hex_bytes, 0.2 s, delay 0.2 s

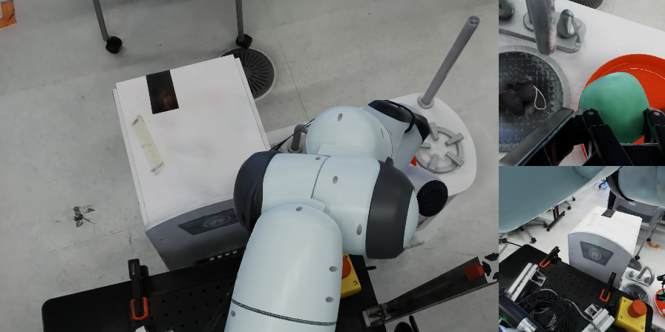R 267 1190 506, -17 82 55, 85 -16 50, 36. Camera 910, 0 92 39, 100 0 0

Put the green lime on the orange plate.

7DA7FC84E8047FA80CFFE
